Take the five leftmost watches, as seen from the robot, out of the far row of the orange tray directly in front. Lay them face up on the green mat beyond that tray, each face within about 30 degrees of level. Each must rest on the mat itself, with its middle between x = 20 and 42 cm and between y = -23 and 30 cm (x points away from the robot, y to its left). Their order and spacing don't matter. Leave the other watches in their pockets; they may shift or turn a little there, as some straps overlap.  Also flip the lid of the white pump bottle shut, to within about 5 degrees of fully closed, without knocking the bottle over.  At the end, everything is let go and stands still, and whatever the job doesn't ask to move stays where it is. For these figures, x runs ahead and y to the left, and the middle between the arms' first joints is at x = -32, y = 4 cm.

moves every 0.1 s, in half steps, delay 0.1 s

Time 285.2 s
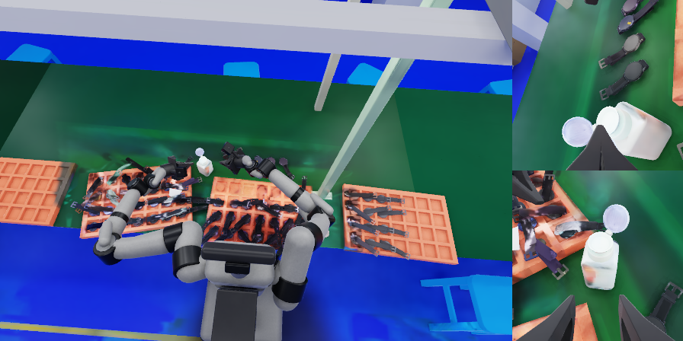C563 R467776400422552533540501592030e567747323 L435779397576540552514567427000e388735290

R502494506 L478510539468484494500
R502494506 L480508539468482494500
R502496504 L482508539468482494500
L482508539468482494500
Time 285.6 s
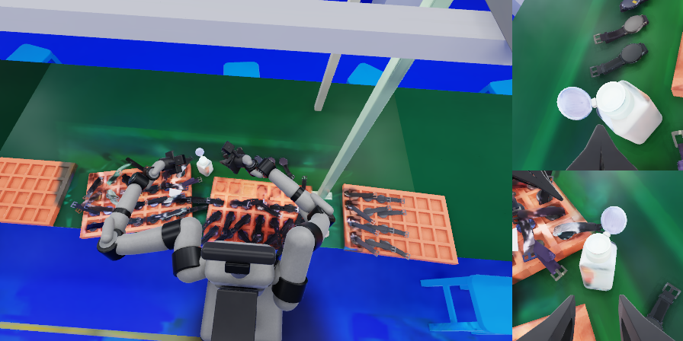C563 R467775401422552534540500592030e567746323 L430783405570552549527544414000e390736295

L480510539465482492500
L482508539465484492500
L486504537472486494500
L494498526482490497500
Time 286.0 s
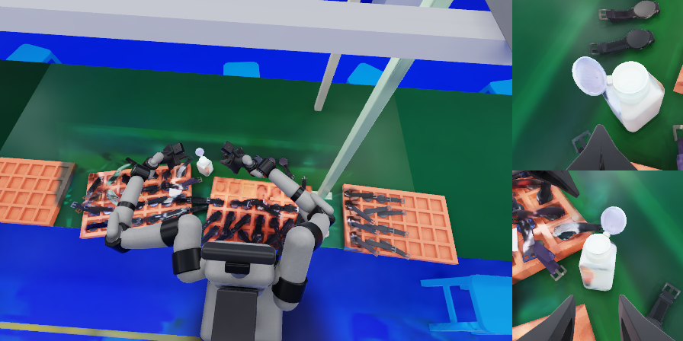C563 R467775401422552534540500592030e567746323 L425787412567560543540520410000e393738301

L495502520486492497500
L491508517484492497500
L491510517484492499500
L495502514488496499500
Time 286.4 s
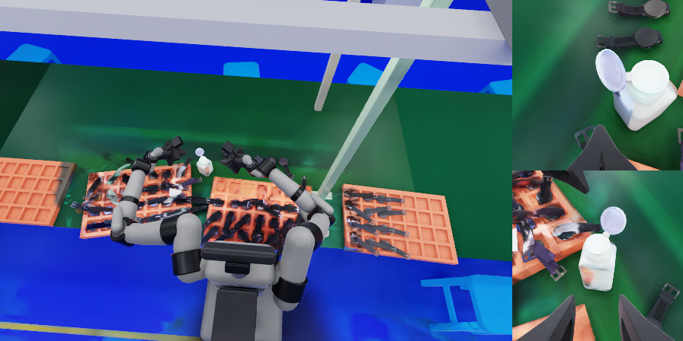C563 R467775401422552534540500592030e567746323 L424788415566563541545511411000e396739305

L497500512492496498500
L497502508494496500500
L498506504494498500500
L496506506492498498500
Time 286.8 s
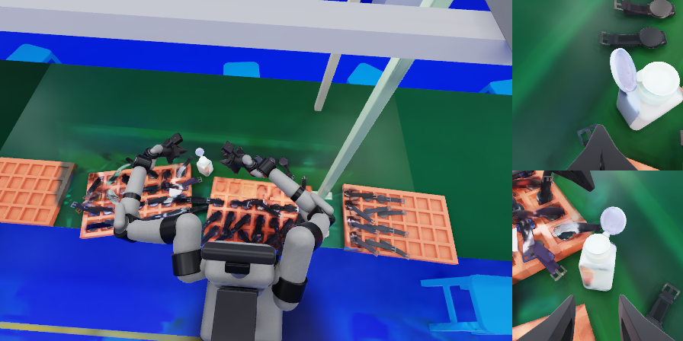C563 R467775401422552534540500592030e567746323 L423788417566564539547505412000e398739308

L495506508490496499500
L497504508492496500500
L500500504
hold
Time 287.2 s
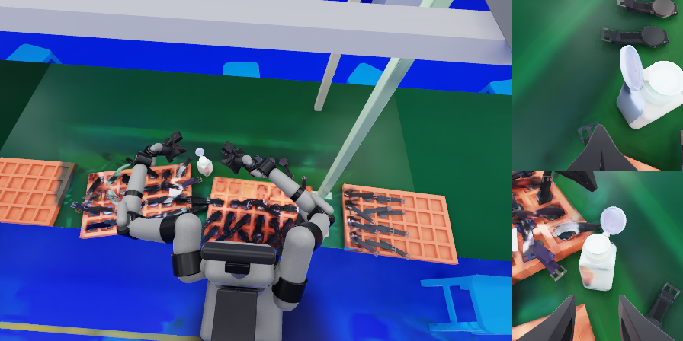C563 R467775401422552534540500592030e567746323 L422789418565566537549501413000e399739311

hold
hold
L510506505
L519510513
L533512522
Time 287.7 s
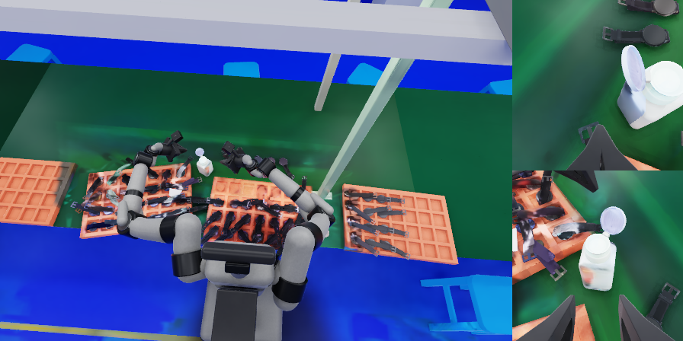C563 R467775401422552534540500592030e567746323 L424790419565567537549500413000e400740312

L538514526
L540510526
L536506524
L529500520
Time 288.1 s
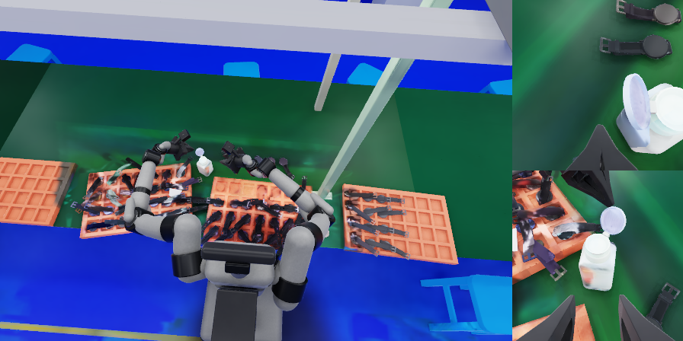C563 R467775401422552534540500592030e567746323 L432793423566566536548499412000e404742316

L527498516
L522494501
L519490485
L516482475
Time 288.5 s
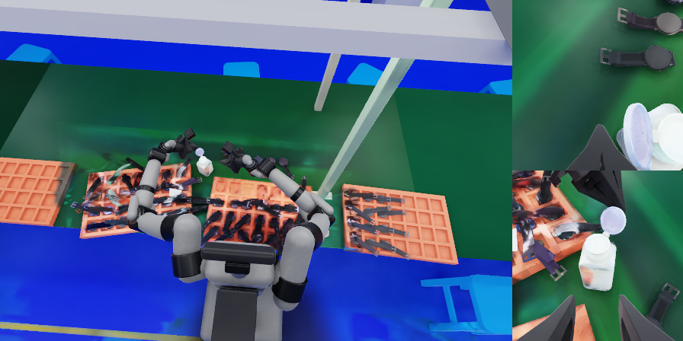C563 R467775401422552534540500592030e567746323 L436791424565566536549500413000e405742316

L510486469
L510492465
L512494467
L507498478
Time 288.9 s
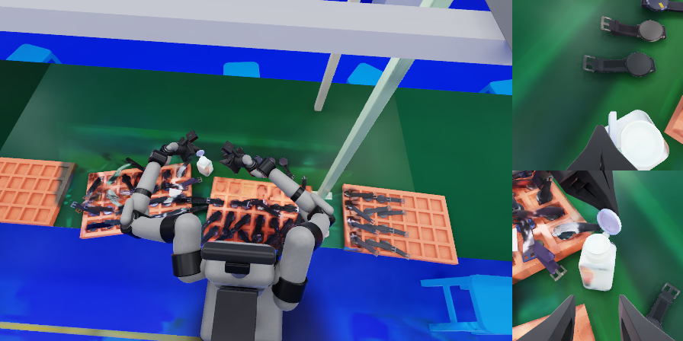C563 R467775401422552534540500592030e567746323 L440789418565566536548500412000e401741312

L505502482
L505506484
L509508483
L505506486
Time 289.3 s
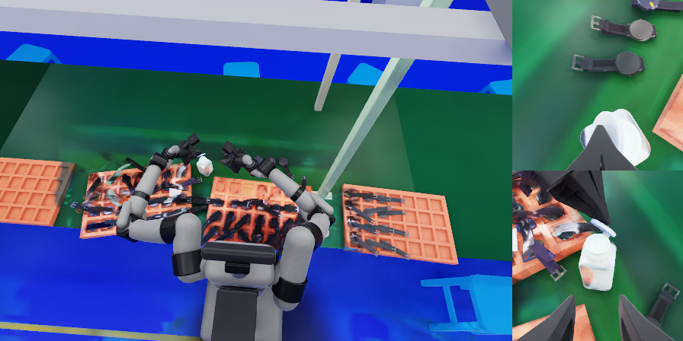C563 R467775401422552534540500592030e567746323 L442789414565567536548500413000e398741308

L502502492
L502502494
L504502496
L504504494
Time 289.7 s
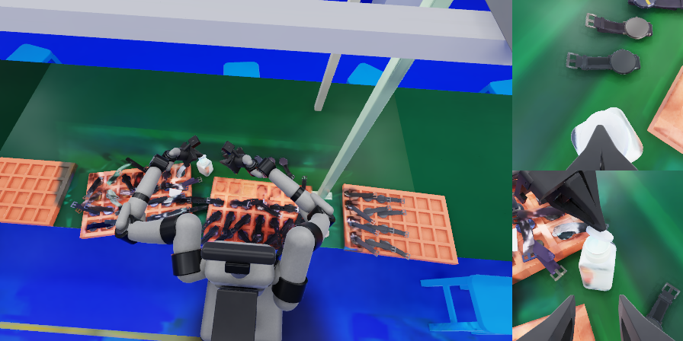C563 R467775401422552534540500592030e567746323 L442790413565567536549500413000e398741307

L503506492
L503506492
L502502496
hold
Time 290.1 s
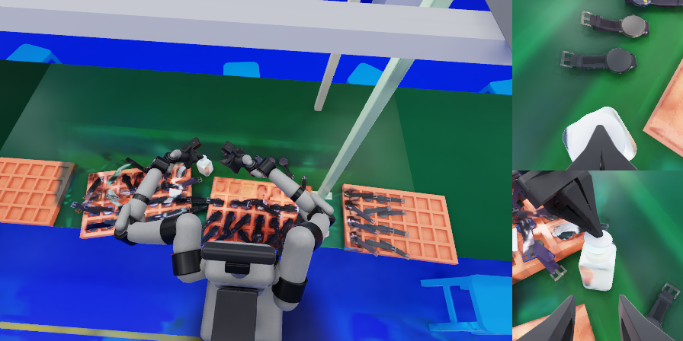C563 R467775401422552534540500592030e567746323 L443792411565567536549500413000e397741306

hold
hold
hold
hold
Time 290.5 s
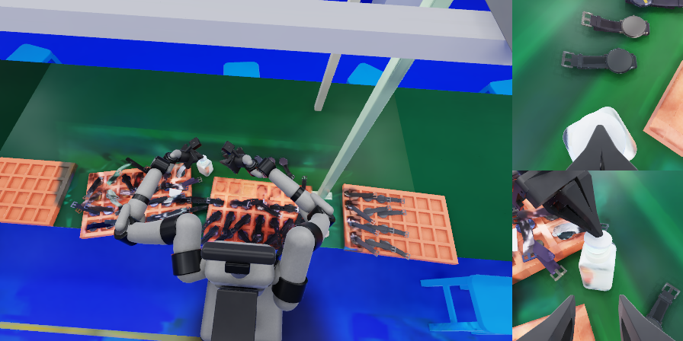C563 R467775401422552534540500592030e567746323 L443791411565567537549500413000e397741306

hold
L500504500500500500526
L500508500500500500526
L500512500500500500520
L500514500
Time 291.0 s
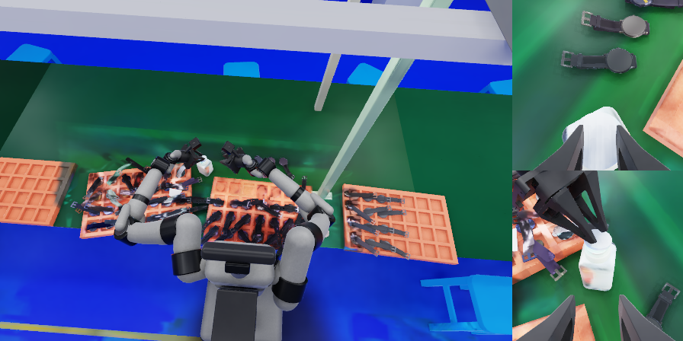C563 R467775401422552534540500592030e567746323 L443792411565567537549500413023e397741306

L500514502
L500514502
L498518500
L500518498
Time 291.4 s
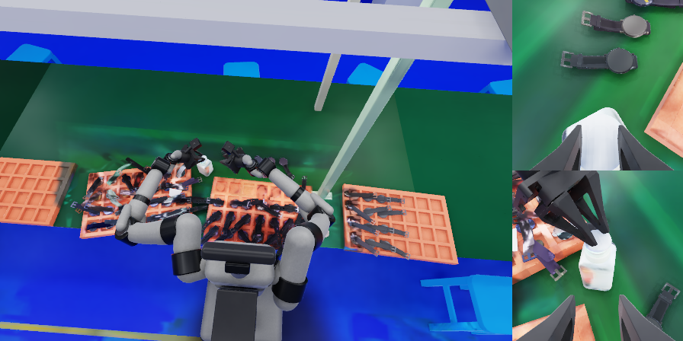C563 R467775401422552534540500592030e567746323 L444793411565566537549500413025e398742306

L498518498
L498518498
L498522498
L500500500500500500500
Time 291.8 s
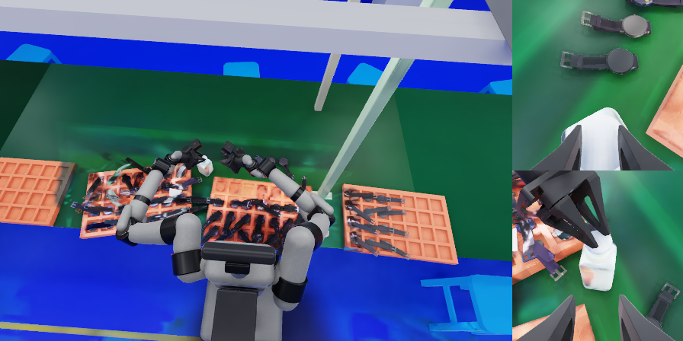C563 R467775401422552534540500592030e567746323 L444793412566565537548501412025e398743306

L500500500
hold
L498504500
L498488500
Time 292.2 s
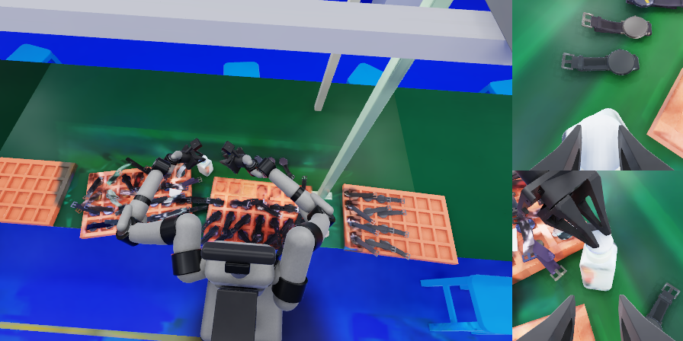C563 R467775401422552534540500592030e567746323 L444793412566565537548501413025e398743306

L498472500
L479454487
L460442476
L438448470
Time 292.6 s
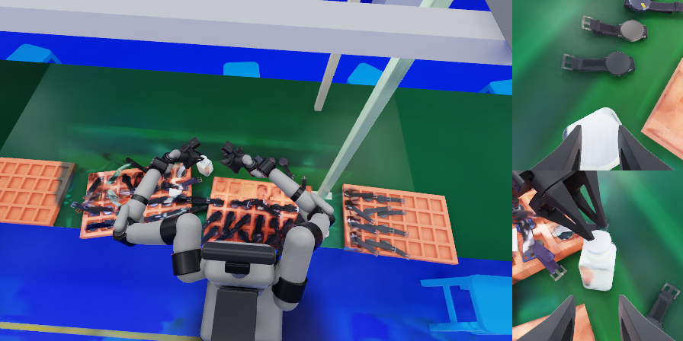C563 R467775401422552534540500592030e567746323 L440785410565565538550501413025e395738304

L438464462
L466490470
L489504485
L506504494
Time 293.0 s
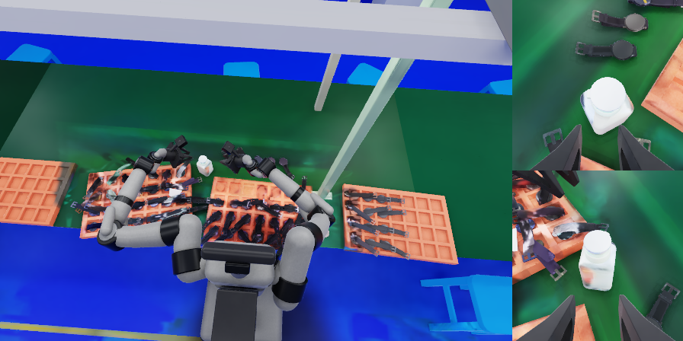C563 R467775401422552534540500592030e567746323 L431780406564566539551502414025e390730299

L506502496
L508500498
L506500498
L504500498
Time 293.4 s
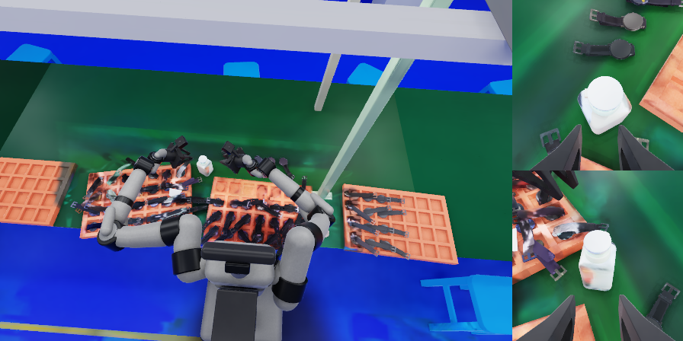C563 R467775401422552534540500592030e567746323 L431780406564566538550501413025e390730299

hold
hold
hold
hold
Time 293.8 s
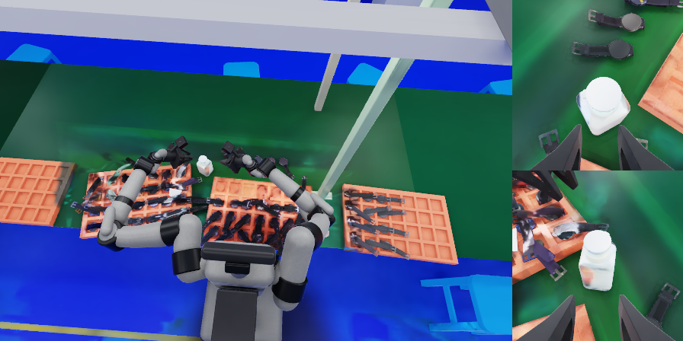C563 R467775401422552534540500592030e567746323 L431780406565566538550501413025e390730299

hold
hold
hold
hold
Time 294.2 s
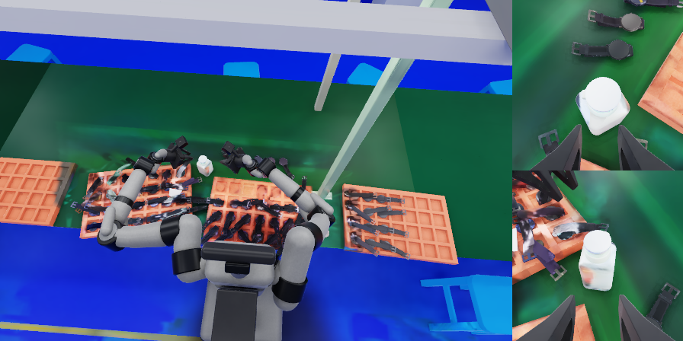C563 R467775401422552534540500592030e567746323 L431780406565566538549501413025e390730299

hold
hold
hold
hold
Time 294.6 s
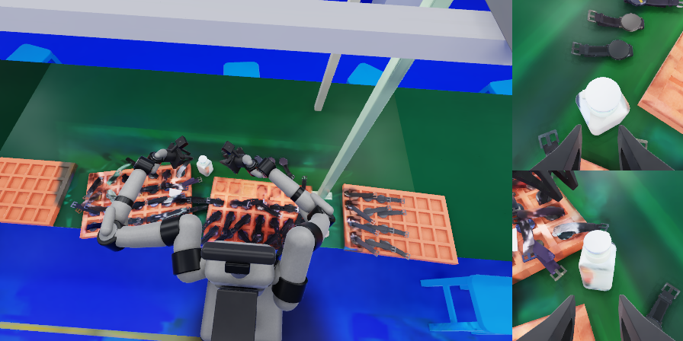C563 R467775401422552534540500592030e567746323 L431780406565566538549501413025e390730299

done
